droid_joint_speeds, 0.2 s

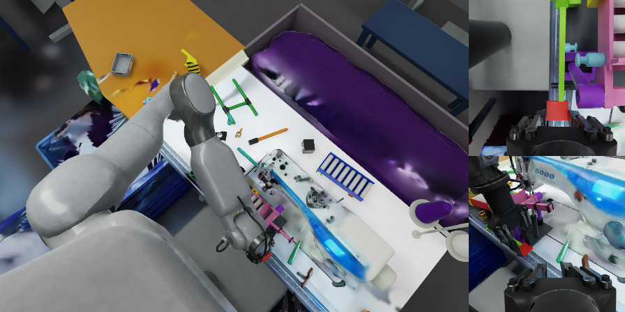R joints 37 -41 -132 132 22 -3 -11, 204 -196 124, 55 50 -66, 67 -74 0, 23. L joints -8 -71 93 -109 106 -45 22, 237 -73 28, 4 -27 -96, 100 4 3, 34. Camera 137 -34 1086, 24 25 -94, 73 -69 0

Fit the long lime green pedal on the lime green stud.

[0.00, 0.00, 0.00, 0.00, 0.00, 0.00, 0.00, 0.74, -0.13, -0.20, 0.19, 0.10, -0.23, 0.12, 0.08, 0.69]
